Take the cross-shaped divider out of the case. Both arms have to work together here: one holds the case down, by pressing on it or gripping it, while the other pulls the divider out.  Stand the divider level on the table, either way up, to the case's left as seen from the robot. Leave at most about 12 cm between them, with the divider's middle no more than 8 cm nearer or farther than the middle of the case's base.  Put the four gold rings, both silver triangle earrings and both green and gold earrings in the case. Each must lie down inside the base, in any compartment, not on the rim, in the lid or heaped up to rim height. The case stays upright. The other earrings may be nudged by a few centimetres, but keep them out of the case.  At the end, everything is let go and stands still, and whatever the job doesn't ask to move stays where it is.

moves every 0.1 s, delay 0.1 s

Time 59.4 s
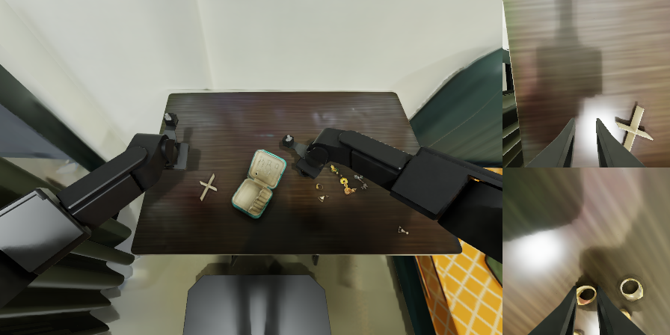C560 R546658338488599509558500581020e599575284 L452639337503593537600500492021e404578262

R501498497
R502494496
R503484496
R501476496
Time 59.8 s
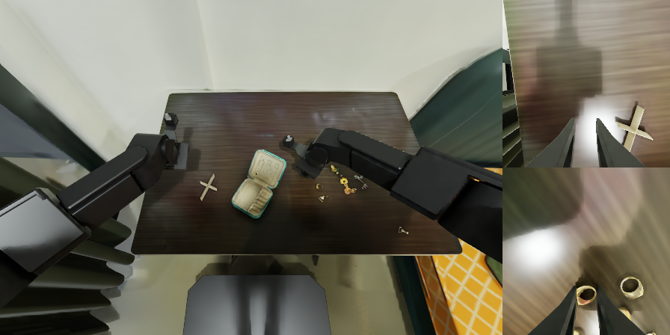C560 R546657337490599507558500581020e601574283 L452639337503593537600500492021e404578262

R502466498
R504460499
R501470502503500503500
R498482504503500503500
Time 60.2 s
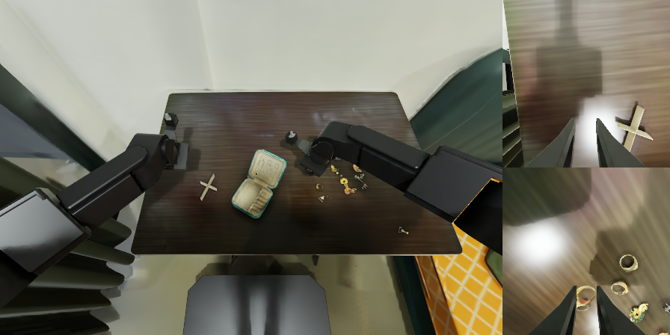C560 R547648335490599506558500582020e605573282 L452639337503593537600500492021e404578262

R498490503
R498491503
R498492503
R498492503
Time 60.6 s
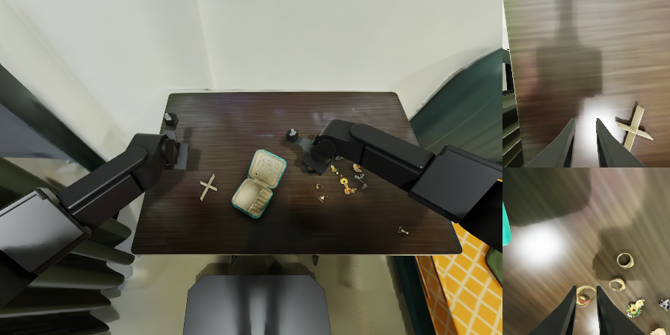C560 R547647335490599507558500582020e606572282 L452639337503593537600500492021e404578262

R500494502
R501496501
R502498501
R502498501
